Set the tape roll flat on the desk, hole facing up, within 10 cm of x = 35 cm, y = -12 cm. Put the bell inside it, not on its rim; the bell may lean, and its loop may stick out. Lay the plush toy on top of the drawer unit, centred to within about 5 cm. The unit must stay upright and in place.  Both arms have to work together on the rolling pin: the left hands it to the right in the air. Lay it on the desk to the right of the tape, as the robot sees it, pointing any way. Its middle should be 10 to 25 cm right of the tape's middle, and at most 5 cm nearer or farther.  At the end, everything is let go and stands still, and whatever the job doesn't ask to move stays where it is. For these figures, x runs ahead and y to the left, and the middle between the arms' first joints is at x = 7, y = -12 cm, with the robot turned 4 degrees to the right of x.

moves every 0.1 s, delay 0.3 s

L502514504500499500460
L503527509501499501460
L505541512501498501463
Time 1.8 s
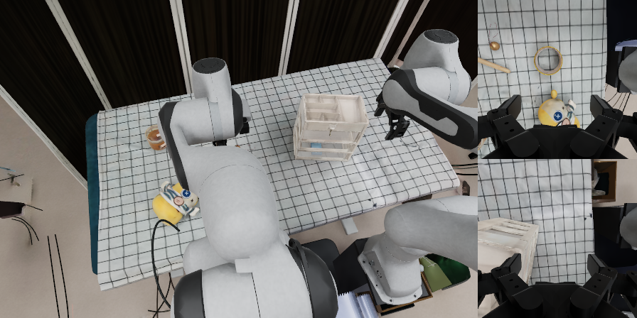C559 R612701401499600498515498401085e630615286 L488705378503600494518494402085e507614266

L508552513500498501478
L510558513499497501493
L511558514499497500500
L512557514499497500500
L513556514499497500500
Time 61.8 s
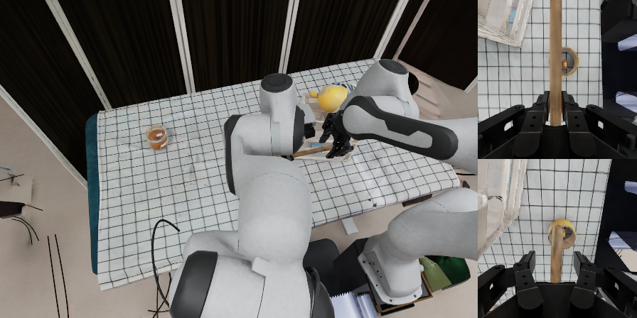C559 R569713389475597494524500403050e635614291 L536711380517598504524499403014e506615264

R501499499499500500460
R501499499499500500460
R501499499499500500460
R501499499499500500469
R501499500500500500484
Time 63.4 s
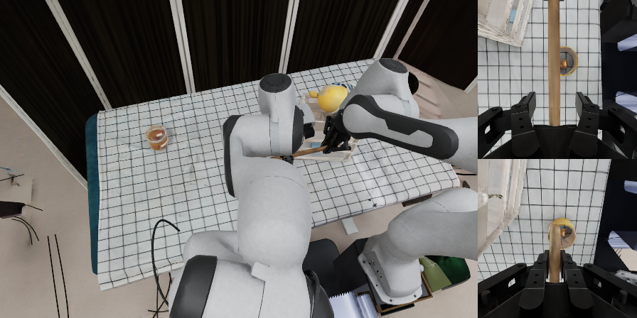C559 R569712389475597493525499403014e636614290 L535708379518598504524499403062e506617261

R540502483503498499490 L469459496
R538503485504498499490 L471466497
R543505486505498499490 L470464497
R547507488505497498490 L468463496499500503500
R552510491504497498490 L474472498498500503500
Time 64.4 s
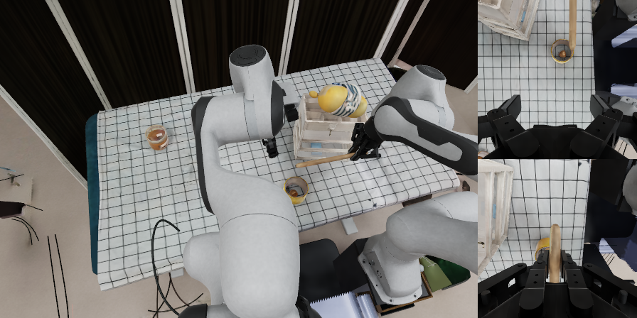C559 R592714383474596491522497403014e638621277 L522686376520598506524501403085e506623252

R536538508503497497490 L491496502498500502500
R530545510503497497490 L494496502
R525551512501497497490 L497498503
R523554512500496497490 L499500503
R522556513499496497490 L501502503
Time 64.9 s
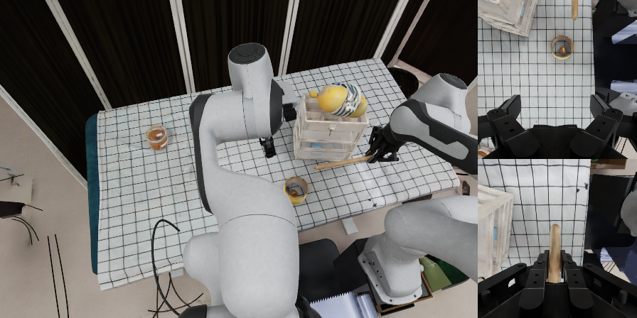C559 R607721385473596494522500402014e634621276 L519685376517598505524501403085e506623252

R522556513499496496490 L501502502
R520556513498496496490 L501502501
R518556513498496497490
R515555513499496498490
R513554514499497498490
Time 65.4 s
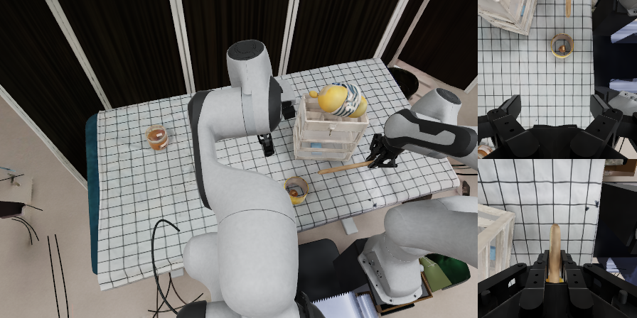C559 R613737389474596496521502402014e633613292 L519685376517598504524500403085e506622253

R510540512499497498490
R509538511499497498490
R508535510499497498490
R507534510500496498490
R507527507500496497490
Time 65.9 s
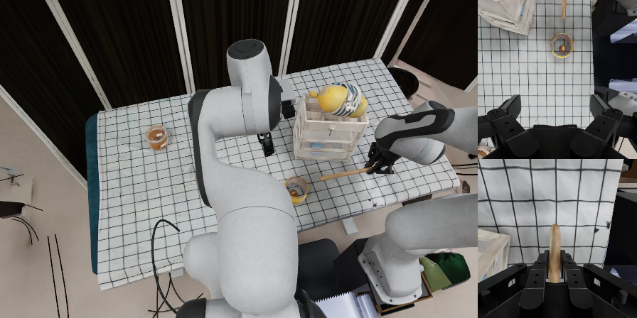C559 R618754393475597495522500402014e632608317 L519685376517598503524499403085e506621254

R507525505500496496490
R506523504500497497490
R505521503500497497490
R506520503500496497490
R506519503500496497490
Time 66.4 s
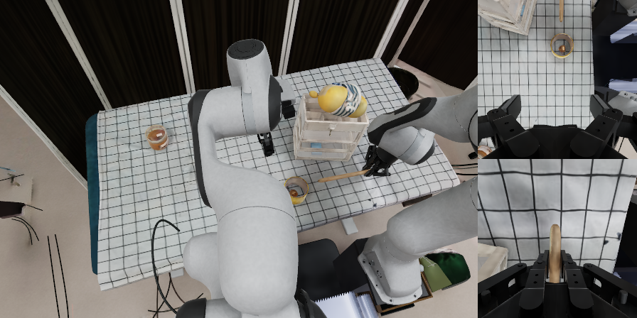C559 R619762395474596494522500402014e628608332 L519685376517598503524499403085e506621254

R506518502501497497490
R506518502501497497490
R506517501500497496490
R506514501500496496490
R505511501500496496490
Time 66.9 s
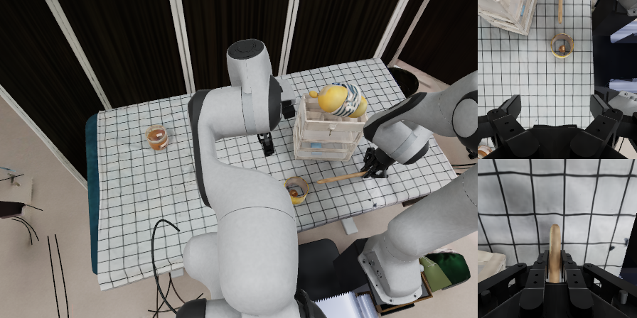C559 R619767395473596495521500402014e625609340 L519684376517598504524500403085e506621254

R504509501501496496490
R503508501501496497490
R502507500501497497490
R502507500500497497490
R502507499500497497490
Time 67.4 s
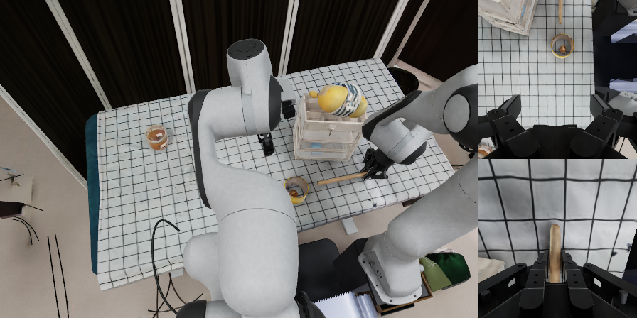C559 R620769396474596494522500402014e623610344 L519684376517598504524500403085e506622253

R502505499500498498490
R501503500
hold
hold
hold
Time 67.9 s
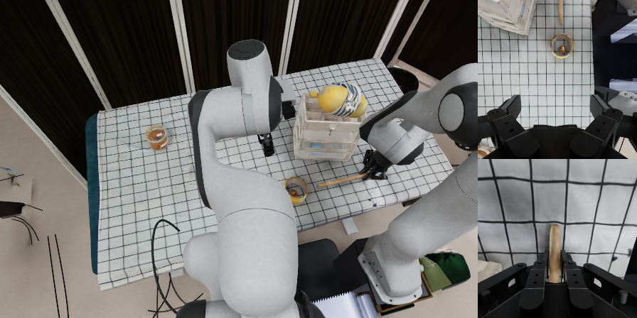C559 R620770395476597494524500403014e621611345 L519685376517598504523500403085e506622253

hold
hold
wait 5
R500498500500500500531
R500498500500500500531
R500498500500500500531
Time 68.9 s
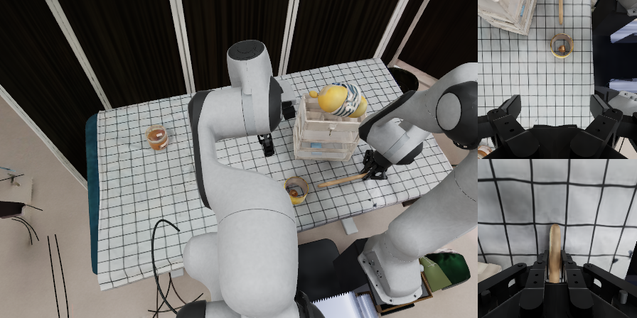C559 R621771396477597494525499403014e621611346 L519685376517598504523500403085e506622253

R500499500500500500520
R503483500500500500540
R507467501500500500540
R510448502500501501537
R509433499502502503524
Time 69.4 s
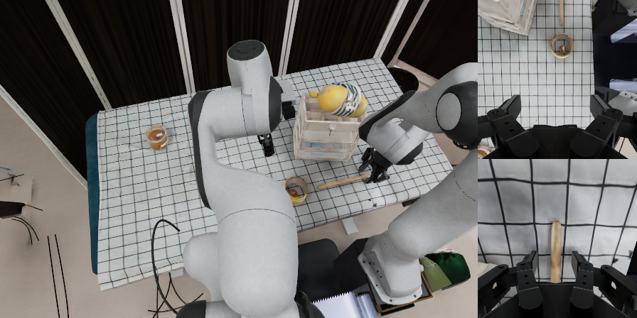C559 R621771396478597493525499403047e623610343 L519685376517598504524500403085e506622253

R507428496503503504511
R506429494503503504500
R502451492502502502500
R500472492
R499492491
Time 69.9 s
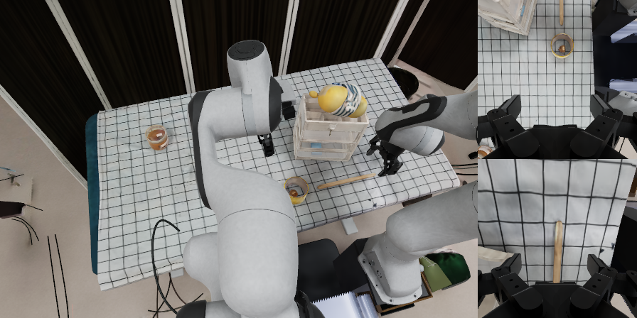C559 R625754399478597492526498403085e632608326 L519685376517598504524500403085e506622253

R500502490498500498500
R501505491497500497500
R502504493498500497500
R502503495
R502501497
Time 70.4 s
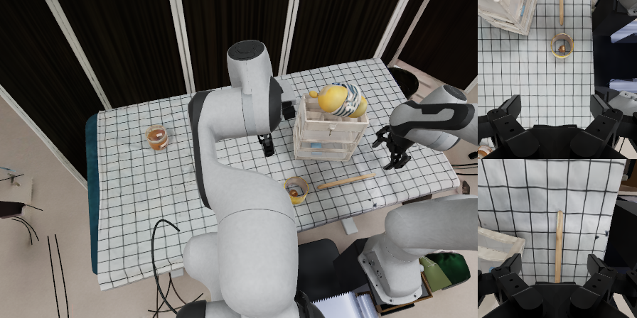C559 R625743398475597495525502403085e635609309 L519685376517598504524500403085e506622253

R502500499
hold
hold
hold
hold
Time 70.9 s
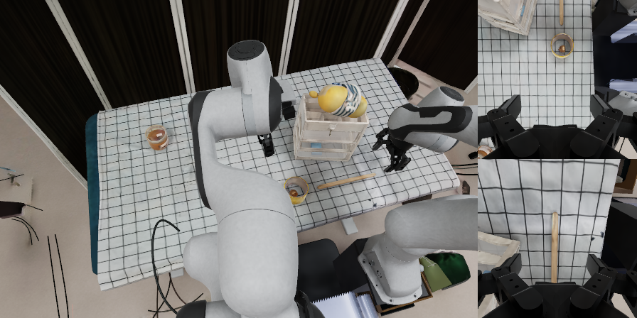C559 R625744397477597494525500403085e635609309 L519685376517598504524500403085e506622253

hold
hold
hold
hold
hold
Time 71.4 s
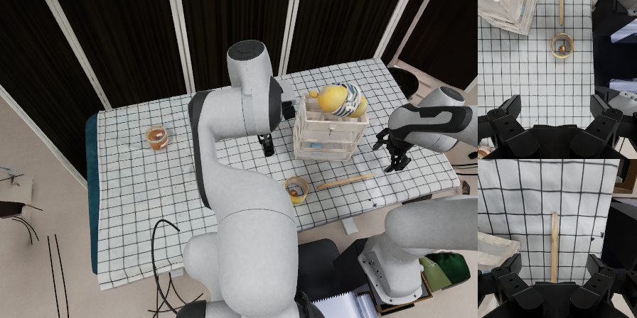C559 R626744397477597494525500403085e635609309 L519685376517598504524500403085e506622253

hold
hold
hold
hold
hold
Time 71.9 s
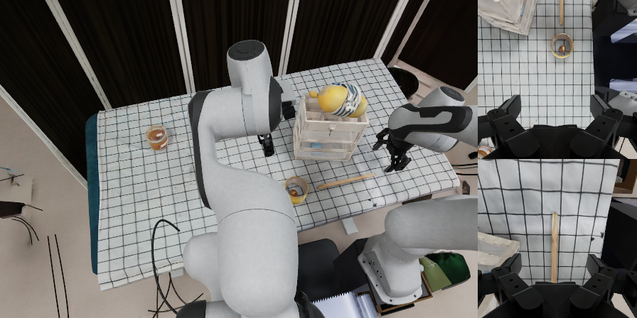C559 R626744397477597494525500403085e635609309 L519685376517598504524500403085e506622253

hold
hold
hold
hold
hold
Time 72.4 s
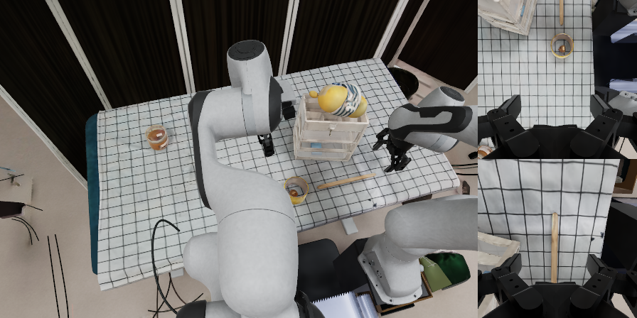C559 R626744397477597494525500403085e635609309 L519685376517598504524500403085e506622253

done
